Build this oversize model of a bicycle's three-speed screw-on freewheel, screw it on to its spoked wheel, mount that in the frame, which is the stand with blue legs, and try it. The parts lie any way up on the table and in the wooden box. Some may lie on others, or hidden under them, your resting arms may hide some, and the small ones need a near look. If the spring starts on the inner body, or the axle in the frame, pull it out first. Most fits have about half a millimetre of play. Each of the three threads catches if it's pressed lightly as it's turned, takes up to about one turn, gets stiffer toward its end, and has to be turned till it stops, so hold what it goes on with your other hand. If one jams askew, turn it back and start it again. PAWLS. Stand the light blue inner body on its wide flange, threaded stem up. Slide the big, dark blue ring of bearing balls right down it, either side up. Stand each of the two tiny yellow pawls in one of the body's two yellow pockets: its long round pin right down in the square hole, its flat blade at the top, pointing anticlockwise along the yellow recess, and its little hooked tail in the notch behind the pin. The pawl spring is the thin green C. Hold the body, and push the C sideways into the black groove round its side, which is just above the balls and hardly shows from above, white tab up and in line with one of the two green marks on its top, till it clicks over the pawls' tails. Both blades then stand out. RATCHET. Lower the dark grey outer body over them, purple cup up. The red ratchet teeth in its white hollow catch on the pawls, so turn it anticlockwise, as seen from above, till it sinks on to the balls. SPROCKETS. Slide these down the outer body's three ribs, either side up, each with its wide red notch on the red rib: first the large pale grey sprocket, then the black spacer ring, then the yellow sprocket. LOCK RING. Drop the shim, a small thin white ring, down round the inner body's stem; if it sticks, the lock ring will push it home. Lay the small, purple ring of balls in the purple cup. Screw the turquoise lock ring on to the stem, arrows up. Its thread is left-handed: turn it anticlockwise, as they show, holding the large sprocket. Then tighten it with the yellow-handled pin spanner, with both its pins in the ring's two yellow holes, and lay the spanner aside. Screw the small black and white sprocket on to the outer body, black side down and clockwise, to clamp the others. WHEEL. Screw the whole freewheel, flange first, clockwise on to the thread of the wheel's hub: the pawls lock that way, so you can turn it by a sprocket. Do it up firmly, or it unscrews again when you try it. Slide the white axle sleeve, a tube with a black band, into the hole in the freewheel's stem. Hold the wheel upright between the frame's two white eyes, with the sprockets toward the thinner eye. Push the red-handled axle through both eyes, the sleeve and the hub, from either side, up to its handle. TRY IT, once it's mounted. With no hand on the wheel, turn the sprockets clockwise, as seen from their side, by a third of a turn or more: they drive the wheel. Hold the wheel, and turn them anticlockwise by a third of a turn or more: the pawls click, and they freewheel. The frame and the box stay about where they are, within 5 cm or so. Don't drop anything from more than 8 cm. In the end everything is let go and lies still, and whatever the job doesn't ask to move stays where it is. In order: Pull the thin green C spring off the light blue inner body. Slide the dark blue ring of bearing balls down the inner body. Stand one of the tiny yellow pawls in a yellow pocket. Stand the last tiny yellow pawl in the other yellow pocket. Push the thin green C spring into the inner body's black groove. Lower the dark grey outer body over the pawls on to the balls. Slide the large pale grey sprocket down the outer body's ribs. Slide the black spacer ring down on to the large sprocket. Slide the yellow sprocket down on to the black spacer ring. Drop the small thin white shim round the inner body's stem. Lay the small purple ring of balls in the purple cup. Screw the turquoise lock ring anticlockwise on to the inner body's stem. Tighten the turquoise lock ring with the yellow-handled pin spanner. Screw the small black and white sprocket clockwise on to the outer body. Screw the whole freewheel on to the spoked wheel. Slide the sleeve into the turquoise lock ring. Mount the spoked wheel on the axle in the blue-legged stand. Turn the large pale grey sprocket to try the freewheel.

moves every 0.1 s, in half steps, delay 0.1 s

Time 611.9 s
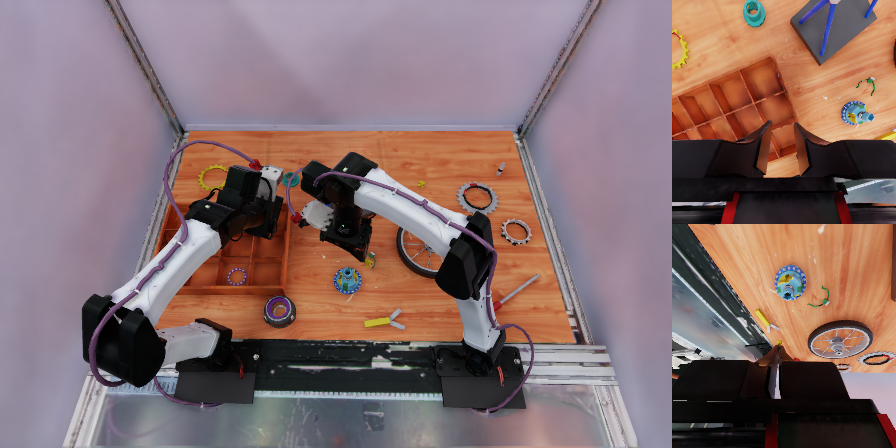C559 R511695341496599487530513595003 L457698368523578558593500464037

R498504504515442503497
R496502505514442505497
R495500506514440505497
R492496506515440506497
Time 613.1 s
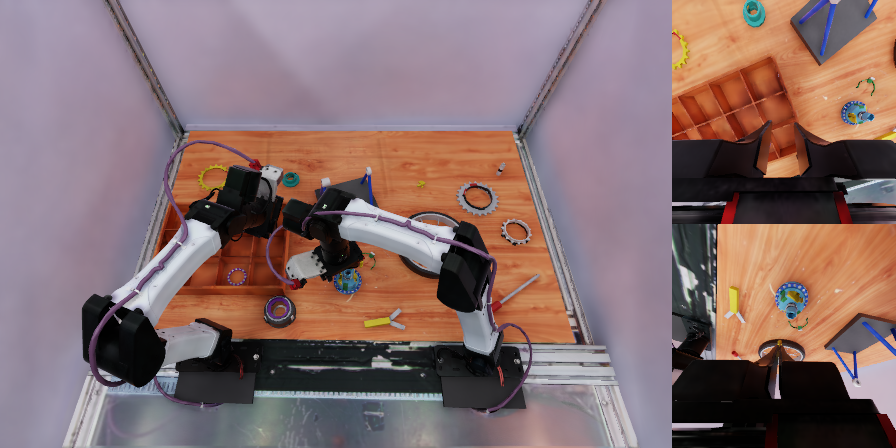C559 R507703340506600498447505585003 L457698368523578558593500464037

R484504502512440503497
R481504502512440503497
R480504500512440503497
R477504500512442503497
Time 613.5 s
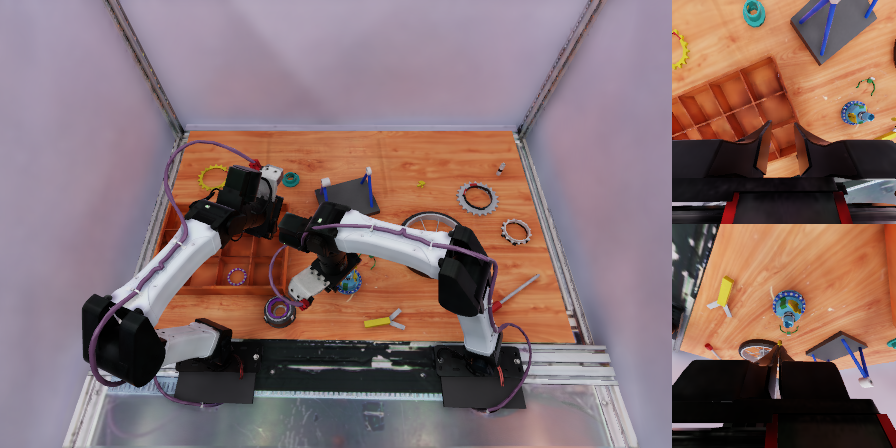C559 R505707339508600502425505566003 L457698368523578558593500464037

R479506499511442501497
R478510497511442501497
R479516499510446503497
R483516501510454503497
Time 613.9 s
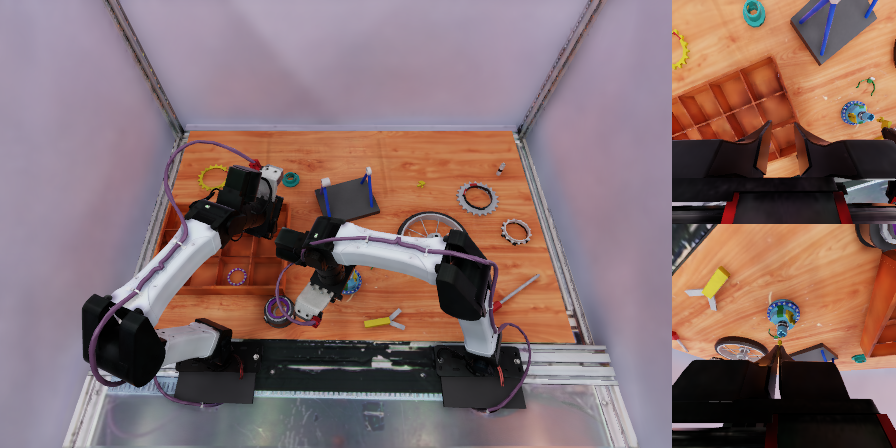C559 R502711338510599506410506543003 L457698368523578558593500464037

R485508504508466504497
R489504506508480507497
R492506506506488508497
R492512503503494508497
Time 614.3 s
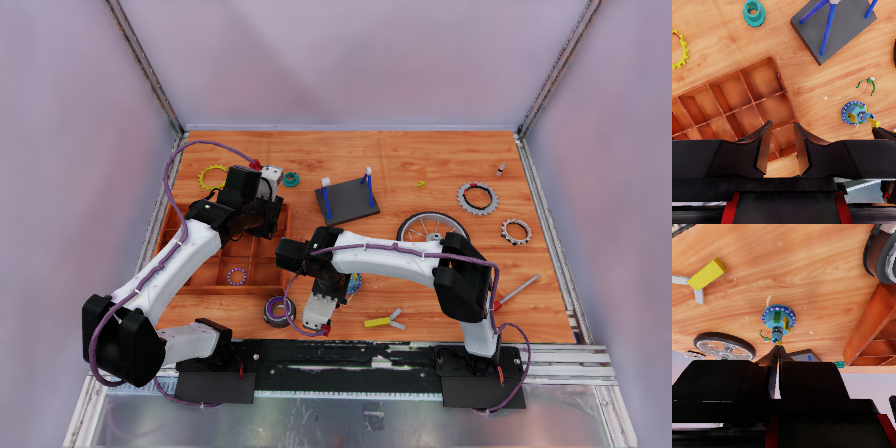C559 R501714338510599510404507528003 L457698368523578558593500464037

R494518502503496508497
R494522502500496507497
R494528502500498507497
R494532502
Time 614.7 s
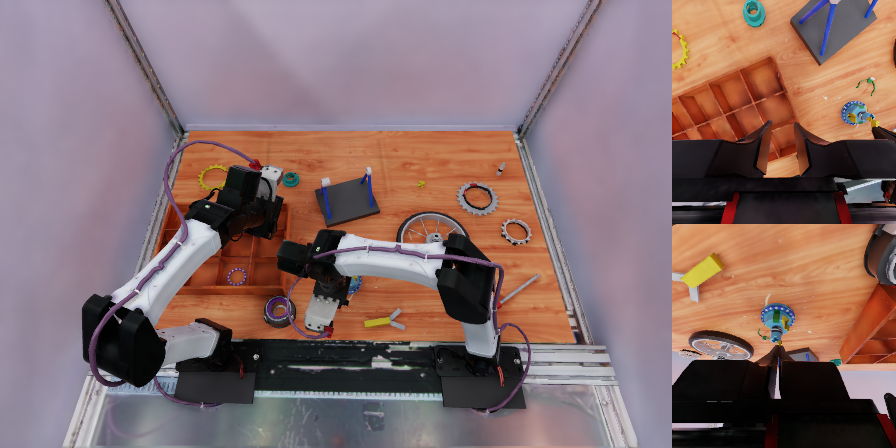C559 R501714338509599513403505525003 L457698368523578558593500464037

R492532503
R492532503
R492532503
R493532500
